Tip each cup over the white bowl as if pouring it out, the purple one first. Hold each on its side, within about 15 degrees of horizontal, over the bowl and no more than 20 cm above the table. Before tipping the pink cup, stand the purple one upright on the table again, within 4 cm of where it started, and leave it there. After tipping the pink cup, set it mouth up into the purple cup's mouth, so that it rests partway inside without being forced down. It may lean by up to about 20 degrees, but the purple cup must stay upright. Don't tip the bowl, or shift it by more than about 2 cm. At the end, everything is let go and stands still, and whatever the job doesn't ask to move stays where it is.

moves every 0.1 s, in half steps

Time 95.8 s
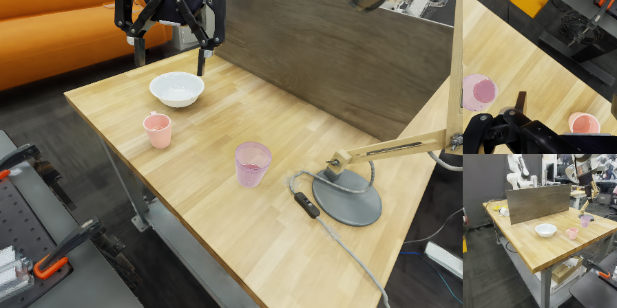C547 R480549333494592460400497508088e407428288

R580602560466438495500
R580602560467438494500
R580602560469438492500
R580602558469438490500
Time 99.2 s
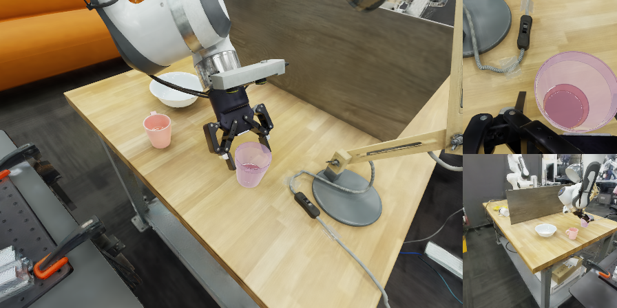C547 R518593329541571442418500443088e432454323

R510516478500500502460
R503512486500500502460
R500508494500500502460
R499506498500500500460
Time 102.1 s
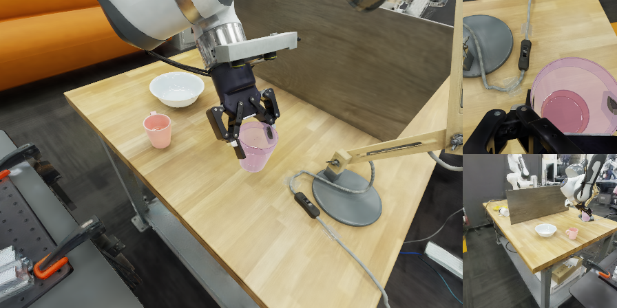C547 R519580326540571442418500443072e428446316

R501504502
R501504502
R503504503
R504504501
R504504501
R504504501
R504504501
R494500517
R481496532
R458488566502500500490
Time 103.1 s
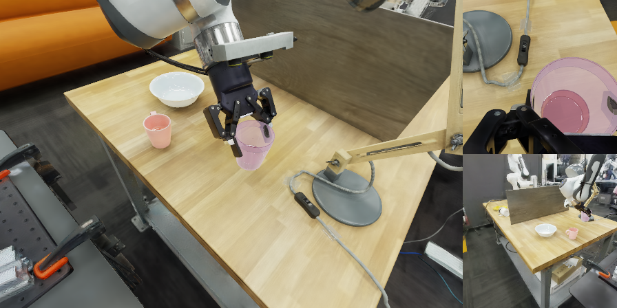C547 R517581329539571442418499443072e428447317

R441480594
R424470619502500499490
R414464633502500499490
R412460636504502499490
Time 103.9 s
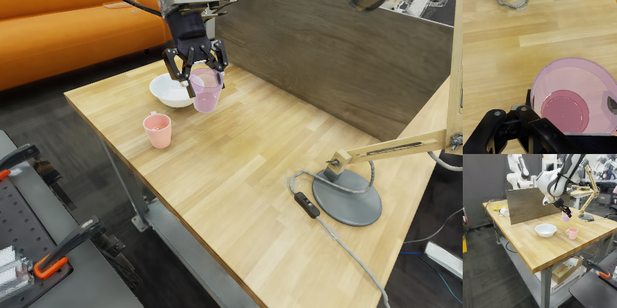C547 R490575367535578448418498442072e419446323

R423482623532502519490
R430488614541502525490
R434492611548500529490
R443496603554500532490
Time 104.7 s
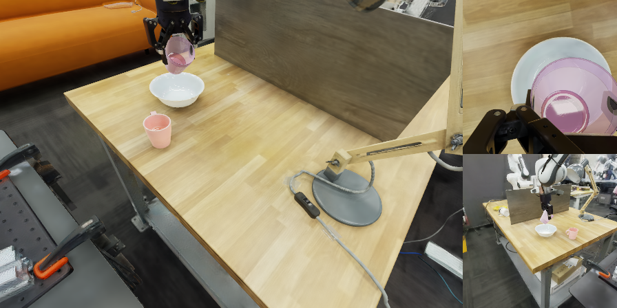C547 R468575401502600493417498444072e421444317

R476498529562500539490
R489498510563500537490
R500496498563500535490
R504498491564500533490
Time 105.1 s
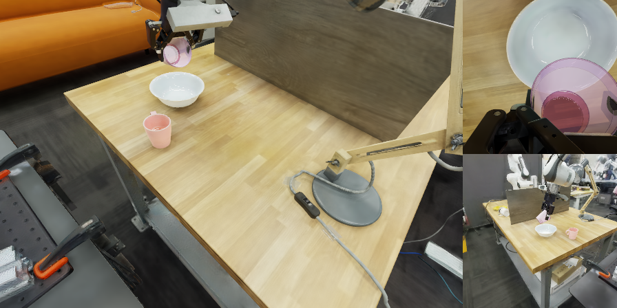C547 R465574405480595522418496443072e428443311

R507500489562500532490
R508506494555500528490
R507510498547502524490
R504512501536500520490
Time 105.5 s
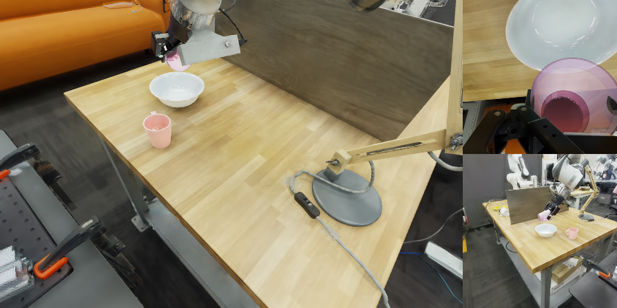C547 R466573404464578551417499444072e439445300

R500510502527500517490
R497508503516498510490
R499504506509498504490
R502502507
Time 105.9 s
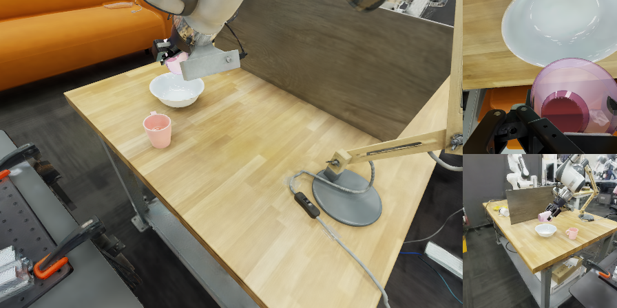C547 R465574404460571557418499443072e444448297

R503502505
R506502501
R506504500
R506504500
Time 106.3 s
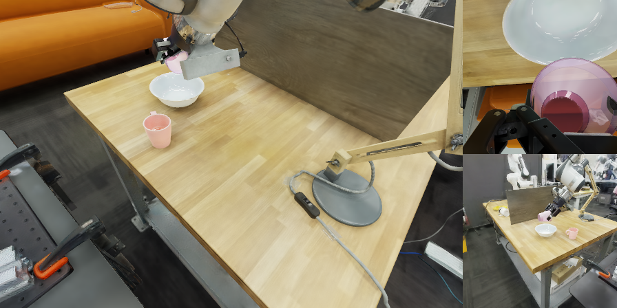C547 R465574404459571558418500443072e444448297

R504504499
R502504499
hold
hold
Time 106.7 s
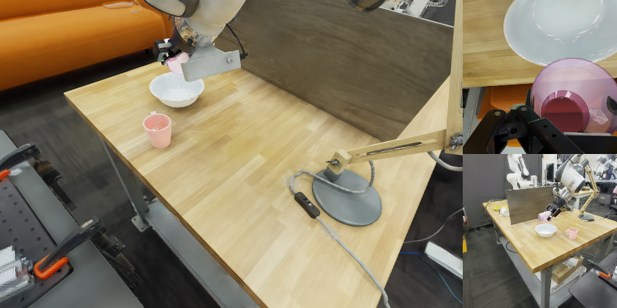C547 R466574404459571558418500443072e445448297

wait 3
R500500498491500494490
R500500498484500490490
R501500496465500477490
R503498495449502464490
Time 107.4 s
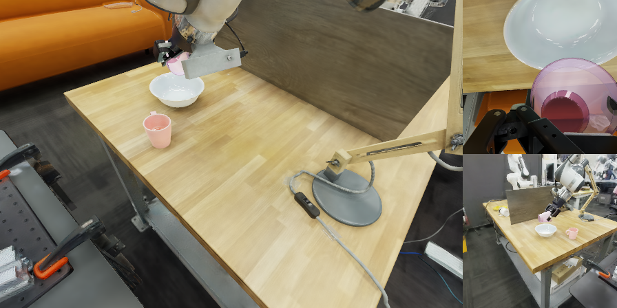C547 R466575404460573555419499442072e444448298

R503492495437504455490
R503482495433504448490
R515476481431504445490
R528474470434506444490
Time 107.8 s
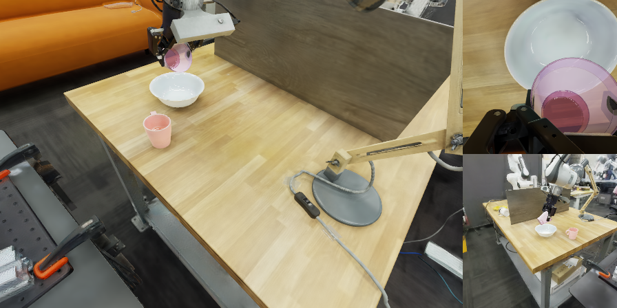C547 R465576403481596522420498440072e429443309

R542478447435506446490
R555480431437508449490
R567482416438508451490
R575482410440506452490
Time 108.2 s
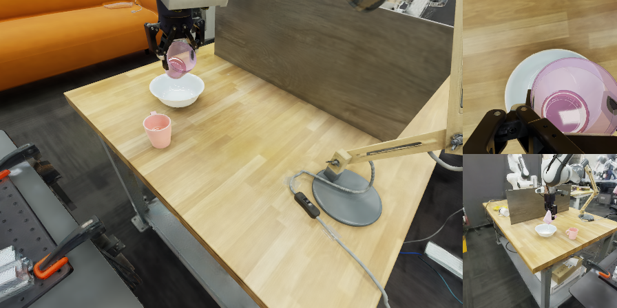C547 R472575392504599489419497441072e421442315

R580482405443506450490
R582486405444504451490
R585492402446504453490
R590496397450502454490
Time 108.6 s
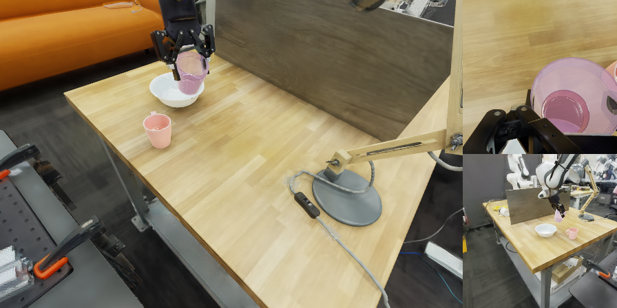C547 R481573377522590463419496442072e418443318

R599500389458502461490
R603502380466500464490
R607504372476500473490
R605504364485500478490
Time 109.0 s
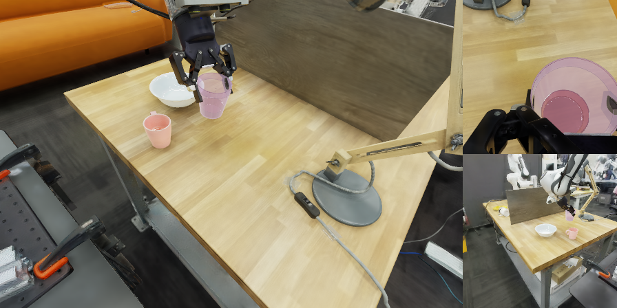C547 R498574356535575444418496443072e421445320

R600506360492500483490
R597512362499500487490
R587524376502498490490
R576536389504496491490
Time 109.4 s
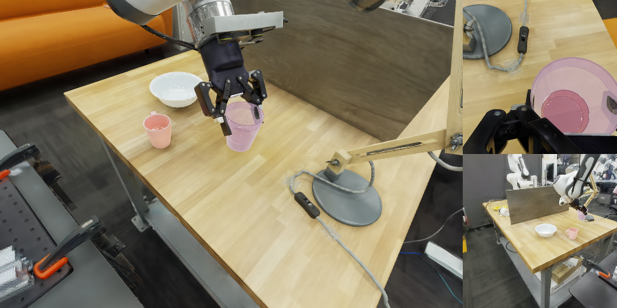C547 R512576336537571440417496445072e425446317

R549558430504496493490
R528580464503496495490
R512584493504496493490
R506582508504496493490
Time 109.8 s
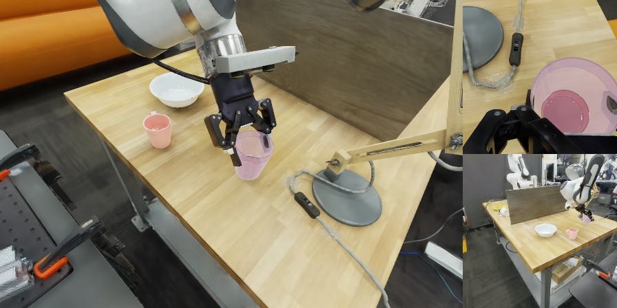C547 R517586325536571440417496445072e431449318

R511566515504496491490
R514552518504496491490
R516530519504496491490
R516514517504496491490
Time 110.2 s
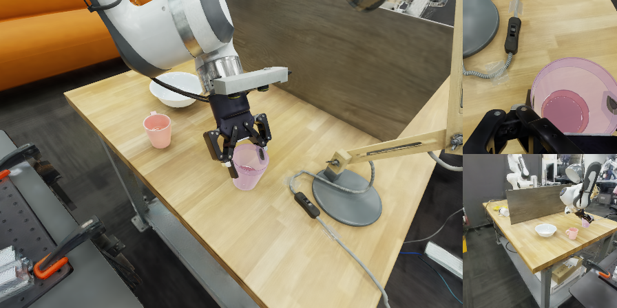C547 R517594325537571440417496444072e433454321

R514504516506496491490
R511504515506498493490
R509504515506498493490
R509504513506498493490
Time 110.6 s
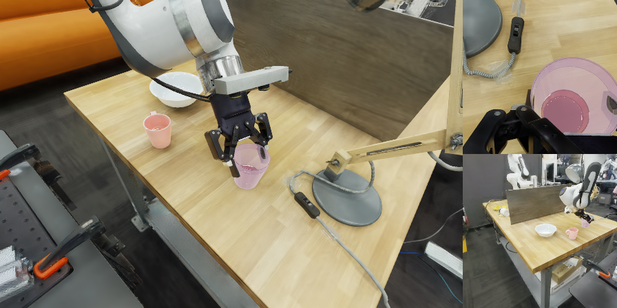C547 R518594326538571440417497444072e434454322

R508504510504498493490
R506504508
R503504505
hold
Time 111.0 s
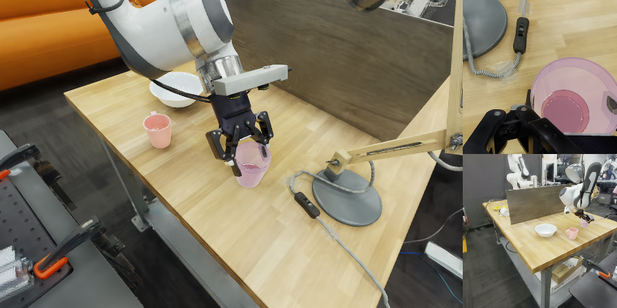C547 R519594326540571442417500444072e434455322

hold
hold
hold
hold
hold
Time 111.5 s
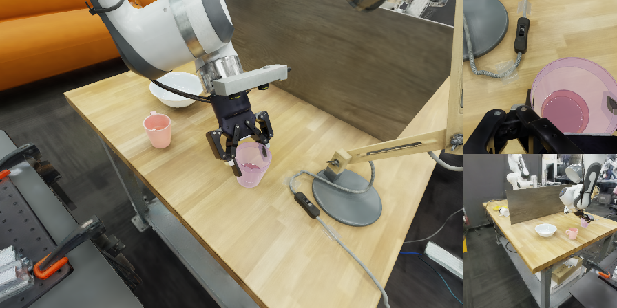C547 R519594327540570442418500443072e433455322

hold
hold
R500502500500500500516
R498502500500500500516
R498502500500500500516
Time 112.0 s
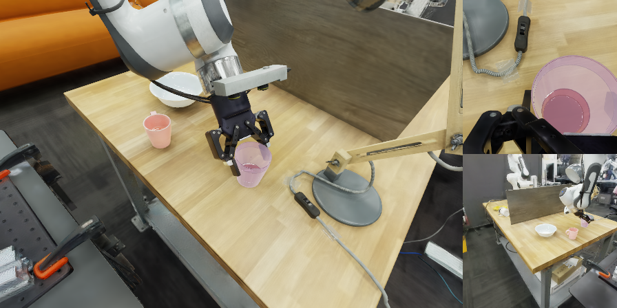C547 R519595327540571442418500443082e434455322

R499500498500500500511
R501492496
R502488499
R503488497
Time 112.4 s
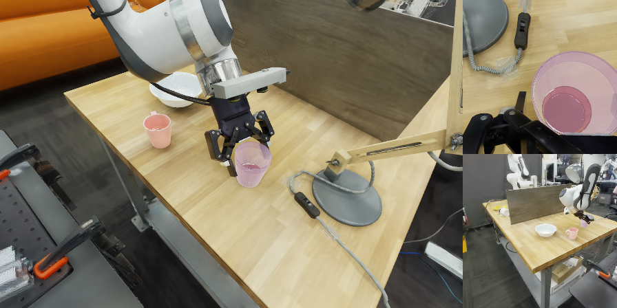C547 R519596327540571442418500443088e434456323

R499488496
R497490495
R497490497
R495492497
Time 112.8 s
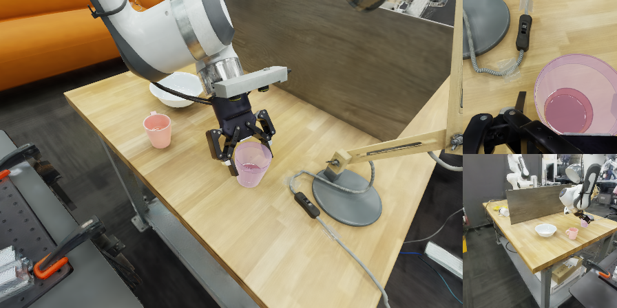C547 R519595327541571442418501443088e434455322

R495494497
R477480511
R458466526
R436436556
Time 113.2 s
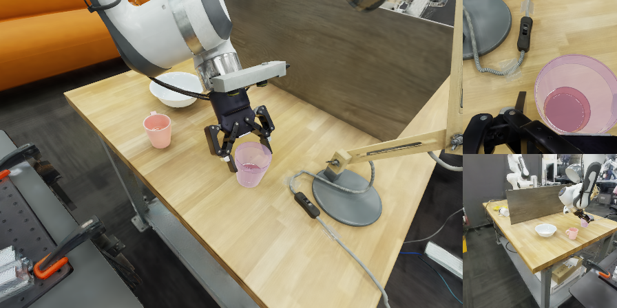C547 R518592329542570442418501442088e432453322

R419414576
R396410583
R382416581
R361452576500502506500
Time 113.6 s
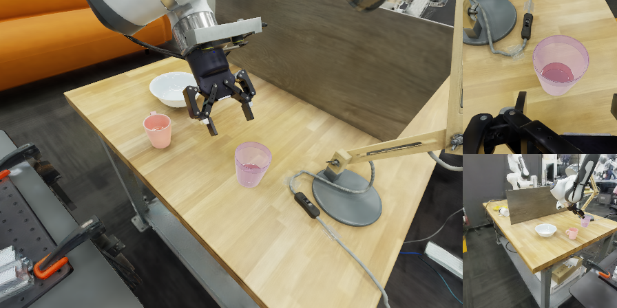C547 R505579343543570442419502442088e423447320

R347486572500502506500
R341514573500504506500
R339530574499506504500
R340536577499506504500
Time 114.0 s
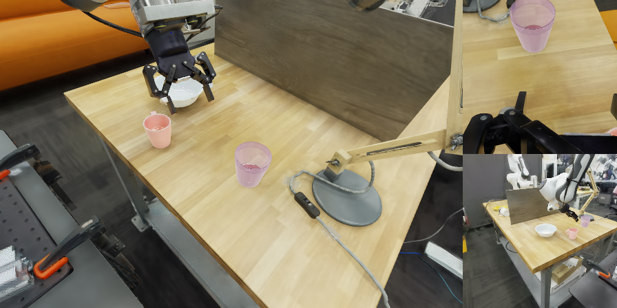C547 R482579355542570443419501441088e415444321

R343536580500506502500
R356536571500506502500
R370534566500506502500
R402530553500508502500
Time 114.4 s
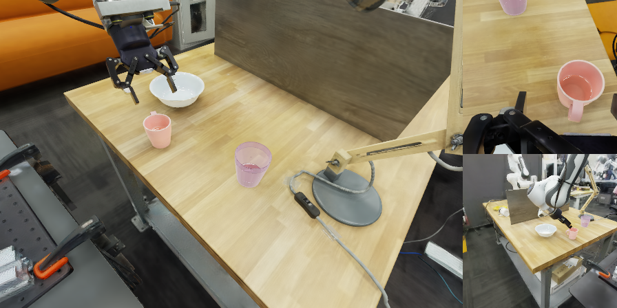C547 R461582365543571444420501440088e409445325

R428526541500508502500
R460522527499508504500
R479520517499508504500
R489518512497508503500
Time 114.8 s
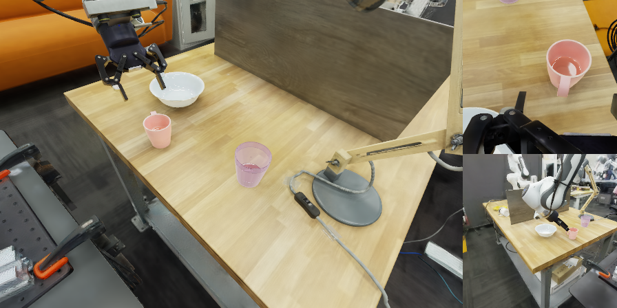C547 R455582368543570444420502440088e407446327

R489518510497508503500
R489518510499508504500
R487518509499506504500
R490516508499506504500
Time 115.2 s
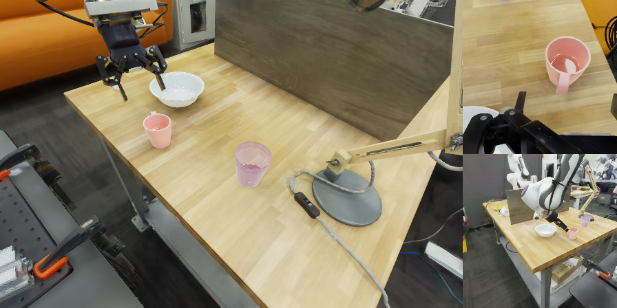C547 R454584369541571443418501442088e407447328

R493512504
R497506503
hold
hold
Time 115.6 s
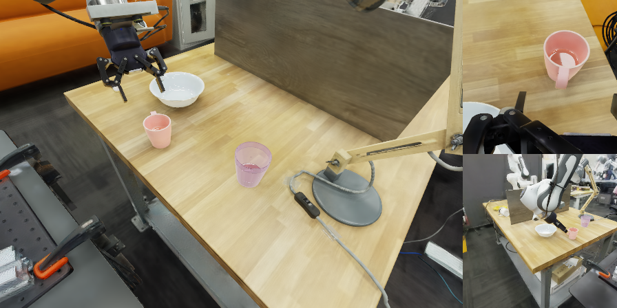C547 R453585370540571441418500443088e408449330

R500496498
R500496498
R500496498
R499496498
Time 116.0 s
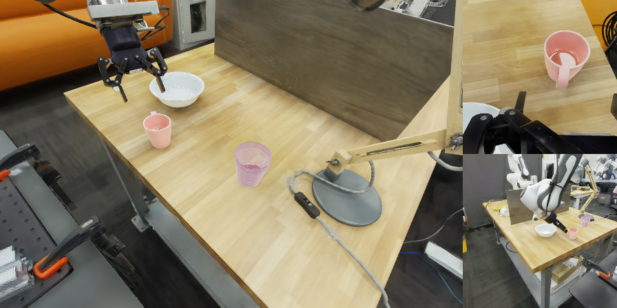C547 R454585369540571441417500444088e408449330

R499496498
R499496498
R499496498
R500496498
R509504480
R520512462
R534524441
R545532429
R545532437502494499500
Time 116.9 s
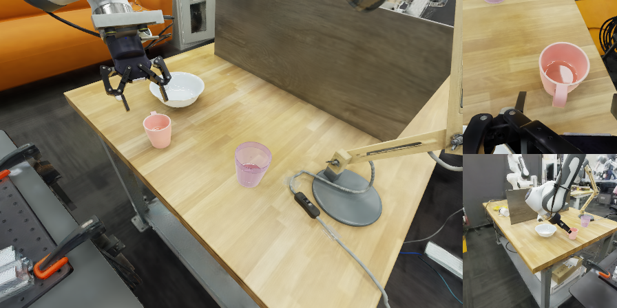C547 R457588362538570439416498445088e410448329

R540530448505494497500
R530524462505494497500
R524520471505494497500
R523518475505496497500
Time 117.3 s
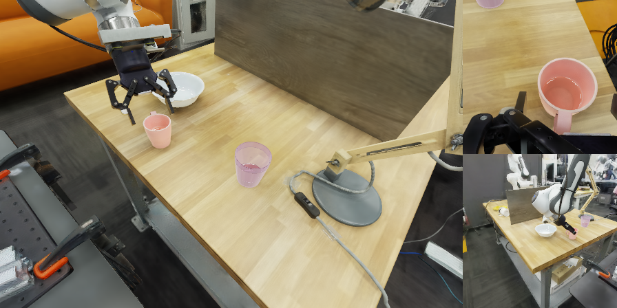C547 R461591355538570439417497445088e412448328

R525520475505496497500
R527520476505496495500
R527522476505496495500
R521518483505496495460
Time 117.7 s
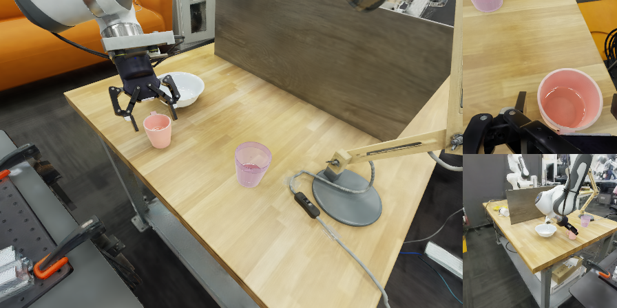C547 R463593352538570440417497444086e413448328

R515516491505496497460
R511512497505496497460
R510510501505496497460
R510510501505496497460
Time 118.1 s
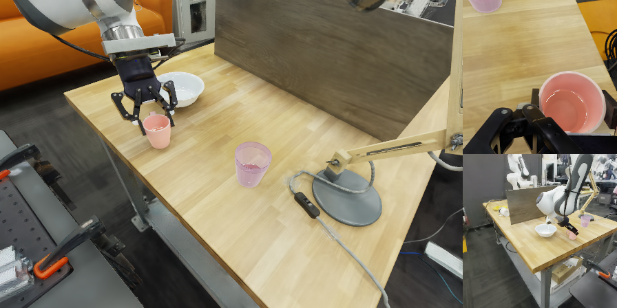C547 R464594351538570440417497444063e413448327

R510510501505496497460
R508510500505498497460
R506510500505498497460
R504510499
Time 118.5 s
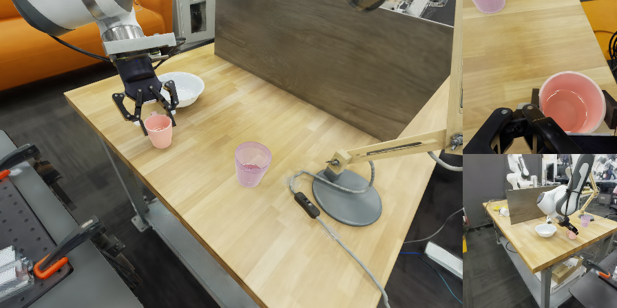C547 R465593351540571441418499443063e413448327

R502510500
R502510500
R502510500
R498486500
R495462497
